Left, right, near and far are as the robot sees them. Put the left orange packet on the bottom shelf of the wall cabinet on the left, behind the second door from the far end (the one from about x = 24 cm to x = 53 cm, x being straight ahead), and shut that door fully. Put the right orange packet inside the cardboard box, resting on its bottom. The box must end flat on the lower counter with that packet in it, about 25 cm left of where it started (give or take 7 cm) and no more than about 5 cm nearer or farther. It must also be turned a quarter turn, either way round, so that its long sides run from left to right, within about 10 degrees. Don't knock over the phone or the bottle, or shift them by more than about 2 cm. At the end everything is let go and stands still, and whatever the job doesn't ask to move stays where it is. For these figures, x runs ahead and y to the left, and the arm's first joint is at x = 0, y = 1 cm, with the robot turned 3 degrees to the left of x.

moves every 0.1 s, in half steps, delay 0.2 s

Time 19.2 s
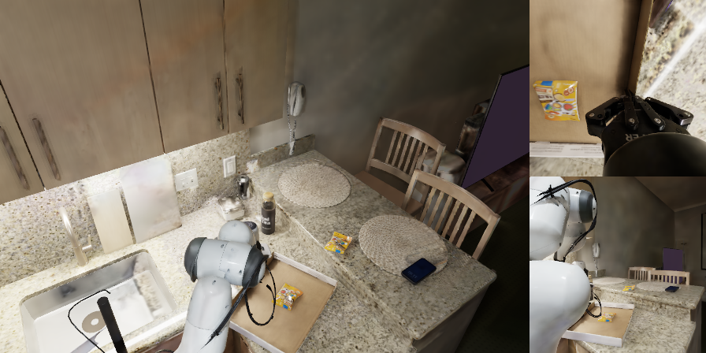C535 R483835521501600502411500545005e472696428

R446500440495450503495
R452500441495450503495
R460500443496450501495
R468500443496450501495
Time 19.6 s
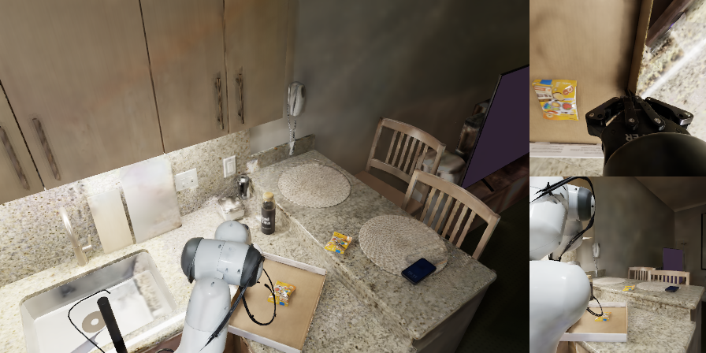C535 R476835518501600502404500526005e470694427

R475500446496450501495
R482500445496450501495
R490500447496450501495
R495498449496450501495
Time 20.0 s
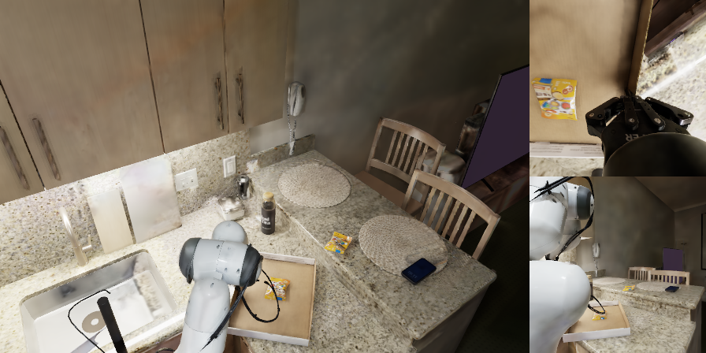C535 R471835516501600502400501507005e470693426

R499498450494450500495
R503498453494450500495
R506498454494448500495
R510498457494448500495
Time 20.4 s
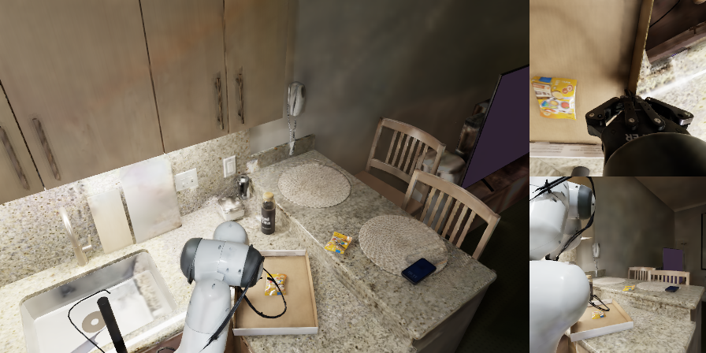C535 R470835514500600502401501487005e471693425

R514498458494448500495
R517498461494450500495
R518498464494450500495
R519500468494450500495
